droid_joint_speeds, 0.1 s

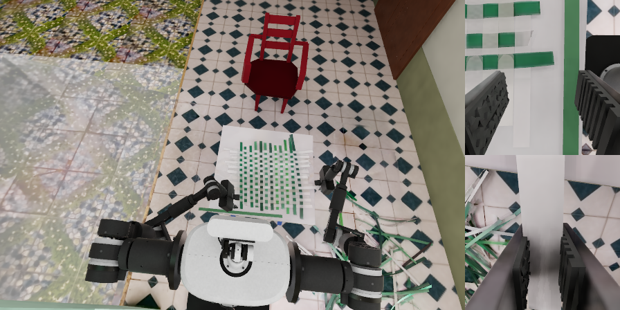R joints -69 77 103 -78 7 100 -111, 555 -479 7, 1 0 -100, 100 8 1, 15. L joints -99 -96 147 -102 -19 88 27, 387 14 63, 0 -47 -89, -100 -3 2, 45. Camera -126 18 1465, 50 3 -87, 9 -100 3

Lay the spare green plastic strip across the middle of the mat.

[0.00, 0.00, 0.00, 0.00, 0.00, 0.00, 0.00, 1.00, 0.32, 0.95, -0.65, -0.52, -0.87, -0.20, 0.68, 0.44]
